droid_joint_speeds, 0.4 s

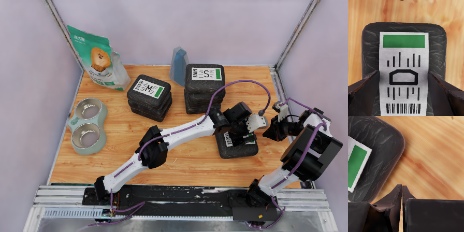R joints -39 96 60 -56 -48 -70, 272 -392 72, 45 59 -67, 59 -76 -27, 0. L joints -65 144 137 -39 12 15, 247 -272 98, 11 -69 -71, -99 -12 -3, 69. Camera -156 6 947, 51 2 -86, 2 -100 -1

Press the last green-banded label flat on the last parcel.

[0.00, 0.00, 0.00, 0.00, 0.00, 0.00, 1.00, -0.02, 0.00, 0.22, -0.16, -0.10, 0.06, 0.04]
